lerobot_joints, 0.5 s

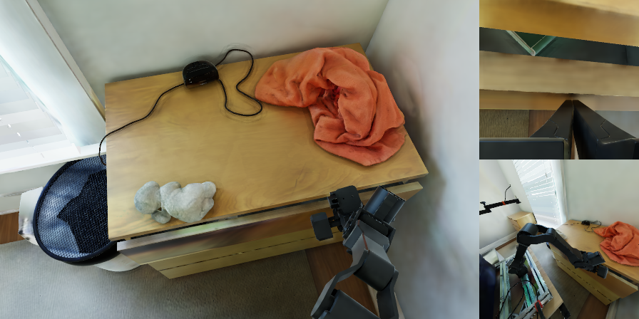R joints -40 132 72 2 -16 -48, 410 -283 -55, 57 -13 -81, 15 -96 25, 0. Camera 155 2 753, 46 -2 -89, -6 -100 0
{"j1.pos": -39.9, "j2.pos": 131.6, "j3.pos": 72.1, "j4.pos": 1.9, "j5.pos": -15.6, "j6.pos": -48.2, "grip.pos": 0}

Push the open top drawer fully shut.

{"j1.pos": -38.8, "j2.pos": 132.5, "j3.pos": 72.6, "j4.pos": 4.4, "j5.pos": -16.1, "j6.pos": -47.6, "grip.pos": 0}
